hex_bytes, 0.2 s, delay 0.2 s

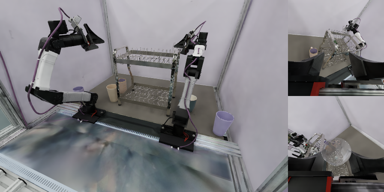R 259 201 1073, -85 0 52, 41 61 68, 80. L -267 125 815, 71 -3 70, 62 -43 -65, 92. Camera 584, 0 51 86, 100 0 0

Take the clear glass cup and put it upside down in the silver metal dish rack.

8326BB8027F98288E293183F82C84477D82C8D5014
